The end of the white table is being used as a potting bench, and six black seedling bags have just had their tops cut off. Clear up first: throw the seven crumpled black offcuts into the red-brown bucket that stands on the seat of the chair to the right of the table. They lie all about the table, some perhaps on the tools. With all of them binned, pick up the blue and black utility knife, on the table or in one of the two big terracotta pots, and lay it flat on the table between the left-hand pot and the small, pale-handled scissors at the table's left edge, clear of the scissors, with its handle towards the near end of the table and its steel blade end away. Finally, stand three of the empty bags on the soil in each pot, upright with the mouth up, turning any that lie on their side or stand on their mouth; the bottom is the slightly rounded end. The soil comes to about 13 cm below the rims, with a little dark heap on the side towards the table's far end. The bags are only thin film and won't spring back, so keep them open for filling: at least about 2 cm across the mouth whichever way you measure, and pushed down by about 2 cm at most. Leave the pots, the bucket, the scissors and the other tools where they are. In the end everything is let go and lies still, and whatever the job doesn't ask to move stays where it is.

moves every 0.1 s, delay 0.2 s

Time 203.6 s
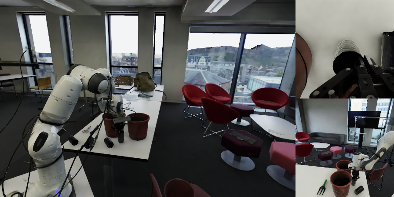C516 R439662528499600497414498449005e423527434

R502453504502502500495
R504431499501505501495
R506418493500506501495
R510414487499507501495
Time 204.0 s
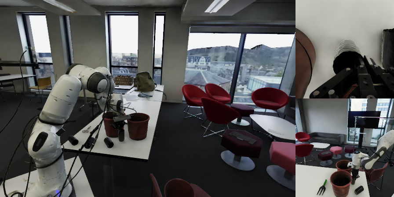C516 R440654530499600498412499452005e420524432

R511416485499508501495
R514419486499509501495
R516421489499510501495
R522430497500510501495
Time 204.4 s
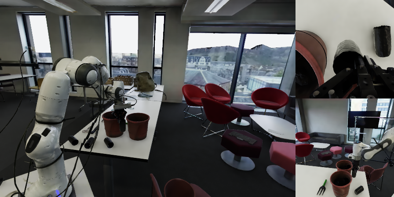C516 R444628528500600497408499461005e410517425

R526439505501510502495
R531458515502509502495
R534474523503509503495
R537486528504509503495
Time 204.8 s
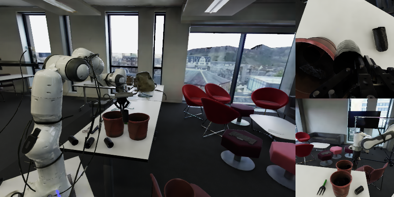C516 R451607527503600496404501470005e406514422

R540498533504508503495
R541505537504507502495
R541509539503507502495e538531532
R540511541503507502495e536534535
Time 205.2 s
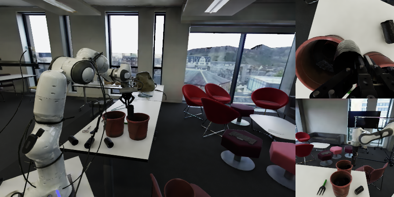C516 R462602533503600499402503478005e412517425

R540511541503506502495
R538511540503506502495
R529510532502504502495
R527510529502504502495
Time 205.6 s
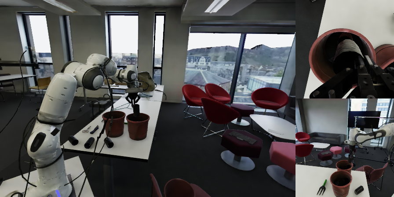C516 R473604542503600502401503485005e420524432

R524509526502504501495
R523508525502503501495
R521507522502503501495
R518507520502502501495
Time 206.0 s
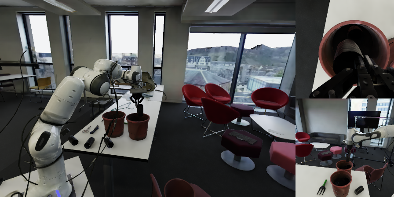C516 R480605548503600503401503488005e425531438

R516507517
R514507515501502500495
R512506514
R511506513
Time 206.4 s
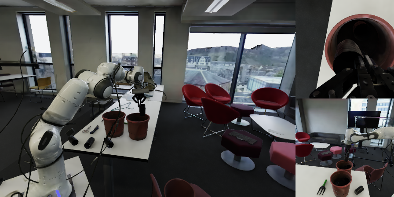C516 R484606552503600504401503490005e428536442

R510506512501501500495
R510506512
R509506510
R507505508
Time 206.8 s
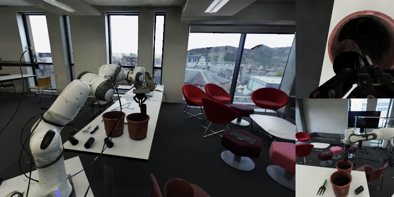C516 R486607554503600504400504491005e429539444

R505505507
R504504505
R504504505
R504504504
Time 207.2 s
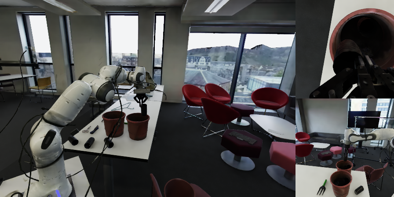C516 R486607555503600504400503491005e429540445

R504504504
R502504503
R501502502
hold
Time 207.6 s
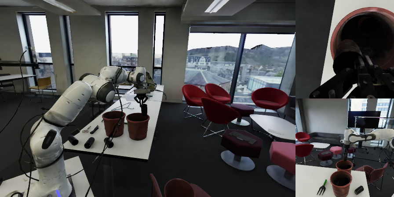C516 R487608556503600505400503492005e429541445

hold
hold
hold
hold
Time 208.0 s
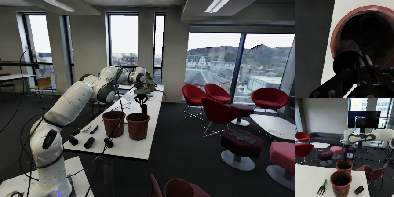C516 R487608556503600505400503492005e430542446

hold
R501514501498500502495
R502529504496500503495
R504542508495500504495
R504550509497500503495
R504553509
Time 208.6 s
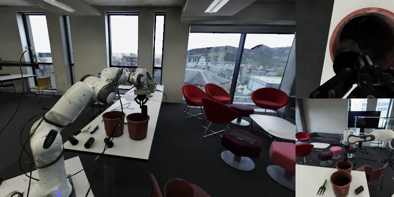C516 R487613555501600501400501492005e430545448

R504551507
R504546506
R503541505
R501536504e503506501
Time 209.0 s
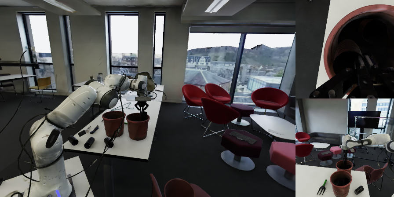C516 R488629556499600498400498492005e433552451

R501529503
R500524502
R499517503
R499514502
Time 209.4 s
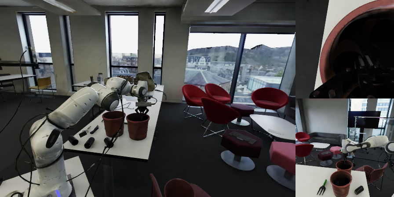C516 R488639557499600498400499491005e434555452

R499512502
R499512502
R499511502
R499511501
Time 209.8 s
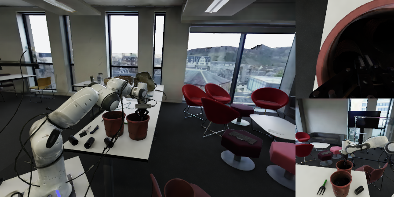C516 R488642556499600498400499491005e434555452

R499511501
R499509501
R499506501
R499505501502502500514
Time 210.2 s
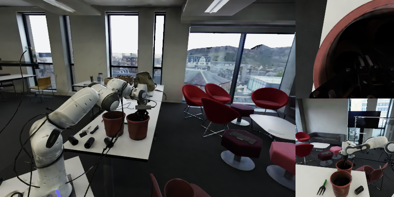C516 R488644556499600498400499490005e434556452

R500504501502502500514
R500504501502502500513
R500504501
R499503501
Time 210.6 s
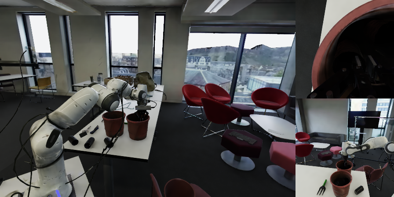C516 R488645556499600498400499490019e434556452

R499502500
hold
R499498499
R499497499
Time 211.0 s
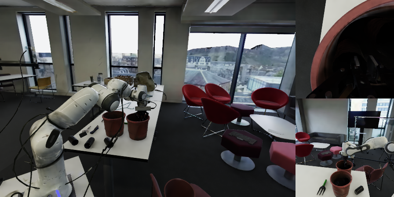C516 R488646557499600499400499492019e434556452

R498497499
R497497500
R497498500
R498498500
R498499500
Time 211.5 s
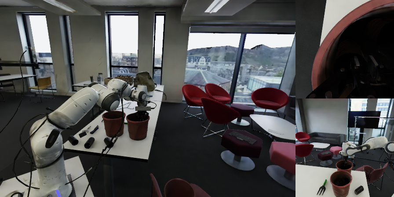C516 R488646556500600500400500492019e435555452

hold
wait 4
R499476499499501500500
R498452498499502500500
R492444491495510501500
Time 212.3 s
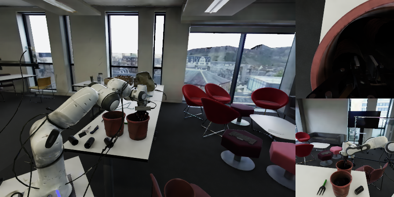C516 R488645557499600500400499492019e434554451

R487445484492517502500
R483461479489522502500
R481476478489525502500
R480487478488526502500
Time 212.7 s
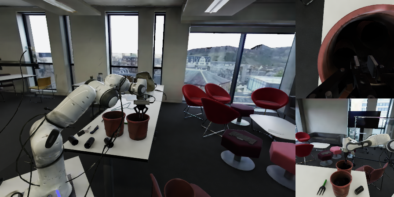C516 R484629553497600496400497506019e432549450

R480491476488527502500
R480492473488527502500
R479492472489527502500
R479492469489527502500
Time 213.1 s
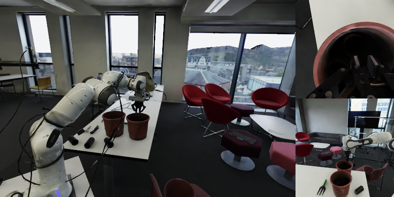C516 R477626547490599487405495532019e430546449

R478492467489527503500
R478493465489527504500
R478495464490527504500
R478498464490527505500
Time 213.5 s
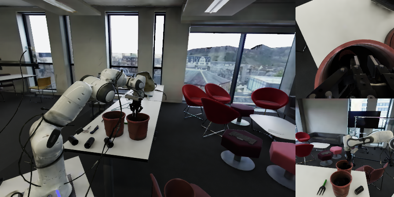C516 R470624540482597482418495557019e428542447

R478501464490527505500
R478506466491528506514
R478510467491528506514
R480514470492527506511
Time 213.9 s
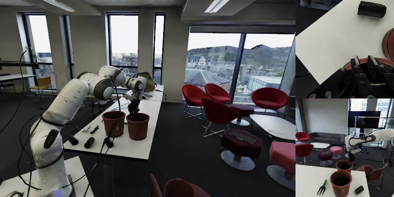C516 R463624532470594481437495577022e428536442

R482518473494527506500
R483520475495528506500
R483521476496528506500e490481484
R483521476496528506500e489481484
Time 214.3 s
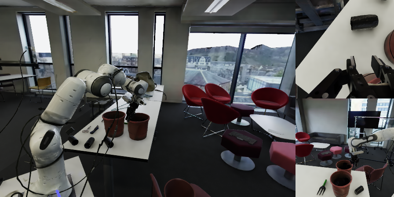C516 R456629524457589485461497592033e427532437

R483521476496527506500
R483521476497527507500
R483521476498527507500
R484521476499528507500
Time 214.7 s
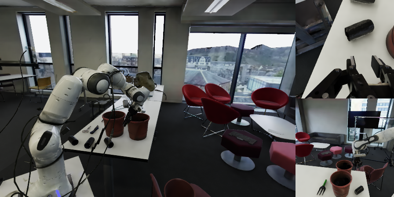C516 R450637518445583497491498600033e426528432

R484521476499528507500
R483521476500528507500
R483521476500527507500
R483522476501527507500
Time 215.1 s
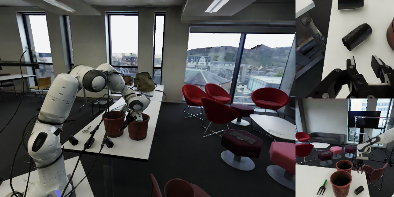C516 R445644513439578511516498599033e424524428

R484522476502527507500
R484522477503526507500
R484522477504525506500
R484522479505525505500
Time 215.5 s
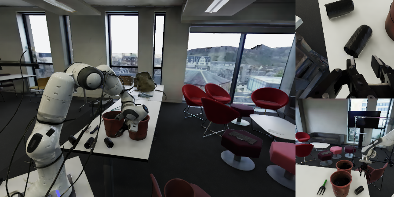C516 R439652507437572530544501590033e422521423

R484522480506525505500
R483523482507524505500
R483524484508523504500
R489517490506516502500
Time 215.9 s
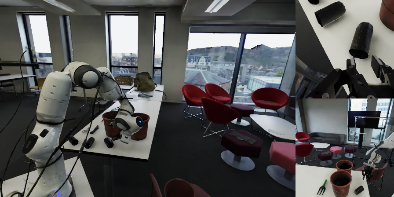C516 R433659500443565550568502574033e422520420

R490516498505511500500
R493514507504507499500
R493515512504505499500
R493515513504504500500
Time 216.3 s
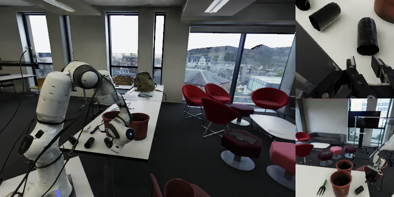C516 R429664497450560562579502561033e423520419

R495515512503503500500
R497514511503502499500
R498513511503502499500
R498512511503501499500
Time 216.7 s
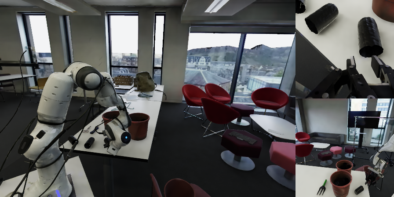C516 R426668498453559566582502557033e425522420

R498511511503501499500
R499511511503501498500
R500509510503500498500
R501507509502499498500
